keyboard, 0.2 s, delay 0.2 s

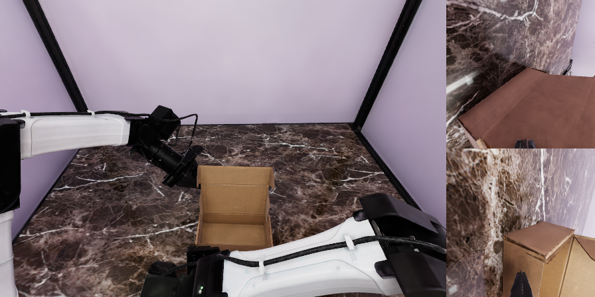R -51 534 244, -10 64 76, -1 -76 65, 0. L -57 462 394, 76 61 -22, 61 -79 -7, 0. Camera 580, -1 65 76, 100 1 0

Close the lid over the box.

L> d3 r4 s3 k1 e2 j1
